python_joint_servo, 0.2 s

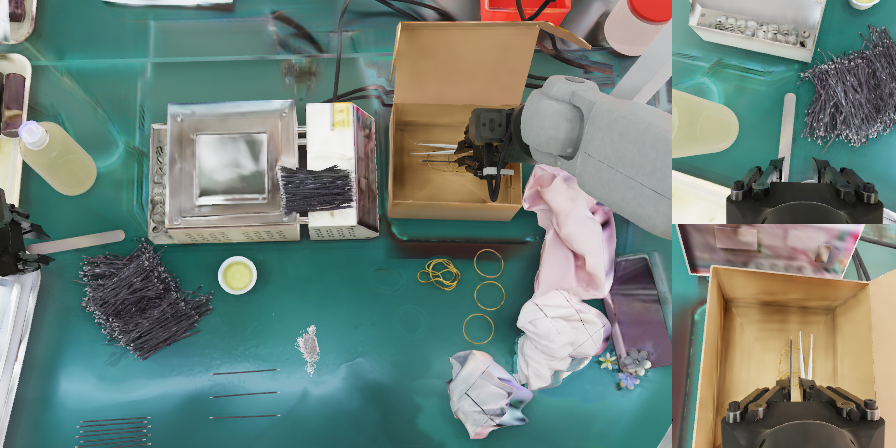R joints 35 53 -114 76 52 -7 -29, 559 -215 36, 17 25 -95, 98 -1 17, 13. L joints 129 32 -56 -91 -45 15 34, 426 371 75, 9 -19 -98, -97 -24 -4, 33. Camera 171 -24 1212, 24 -1 -97, -3 -100 0
right.servo_j([0.615, 0.921, -1.995, 1.333, 0.907, -0.130, -0.507])
right.gripper.move(0.013)
left.servo_j([2.260, 0.554, -0.975, -1.587, -0.780, 0.265, 0.592])
left.gripper.move(0.033)

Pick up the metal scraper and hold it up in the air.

right.gripper.move(0.014)
left.servo_j([2.306, 0.614, -0.982, -1.526, -0.771, 0.241, 0.609])
left.gripper.move(0.032)
